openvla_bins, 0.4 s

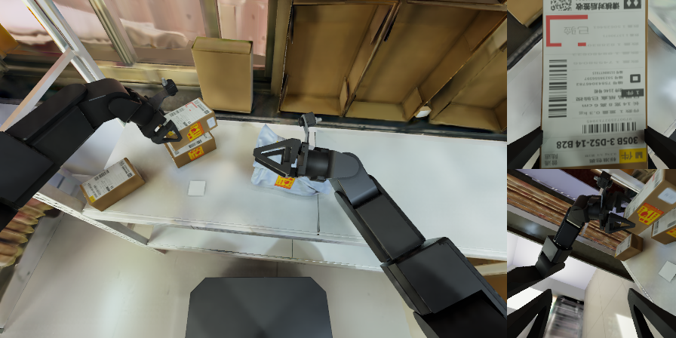R 14 -27 475, -99 -15 7, 5 9 99, 77. L -226 -108 623, 38 24 89, 62 65 -44, 72. Base. Camera 651, 0 -50 -87

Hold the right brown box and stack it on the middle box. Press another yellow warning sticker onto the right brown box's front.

128 129 128 129 127 128 195 108 131 159 133 126 148 140 128 128 128
